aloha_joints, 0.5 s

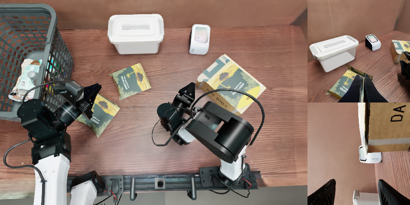R joints 44 117 32 64 80 113, 349 -149 104, 81 -58 -4, 0 7 -100, 51. L joints 17 56 32 8 58 12, 306 189 266, 73 -66 -14, -67 -74 2, 0. Camera 60 29 792, 33 -3 -94, -8 -100 0
[0.295, 0.979, 0.550, 0.146, 1.006, 0.216, 0.00, 0.761, 2.048, 0.563, 1.109, 1.394, 1.969, 0.52]

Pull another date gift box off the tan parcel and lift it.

[0.295, 0.979, 0.550, 0.146, 1.006, 0.216, 0.00, 0.670, 2.131, 0.652, 1.117, 1.466, 1.889, 0.52]
